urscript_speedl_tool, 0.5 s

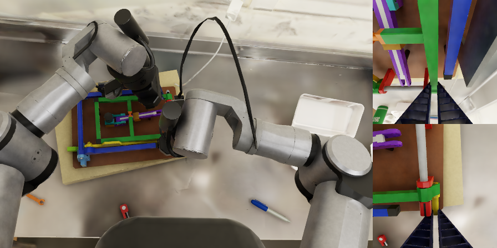R 95 807 202, -2 99 13, 99 0 14, 10. L 38 784 350, 35 94 5, -14 0 99, 12. Camera 878, 13 94 32, 99 -14 0

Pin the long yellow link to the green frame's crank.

speedl(in_tool([-0.001, 0.000, 0.001, 0.00, -0.01, 0.00]), a=5) # right
rq_move(194) # right
speedl(in_tool([0.002, 0.004, -0.001, -0.01, 0.00, -0.01]), a=5) # left
rq_move(189) # left
